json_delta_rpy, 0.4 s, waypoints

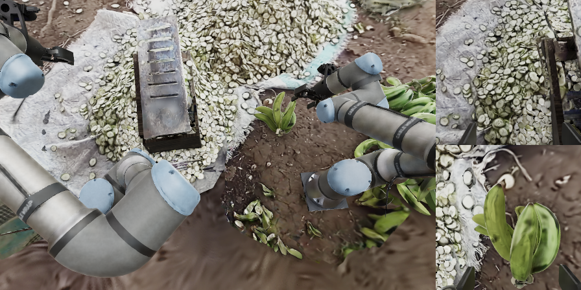R 362 -364 193, 14 42 -89, -21 -87 -45, 87. L 374 479 506, 49 2 -87, -1 -100 -3, 88. Camera -164 28 1032, 39 -2 -92, -8 -100 -1

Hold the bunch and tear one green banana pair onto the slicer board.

{"right": {"position": {"x": -74.2, "y": 21.6, "z": -69.7}, "rotation": {"roll": 9.8, "pitch": 10.7, "yaw": -3.6}}}
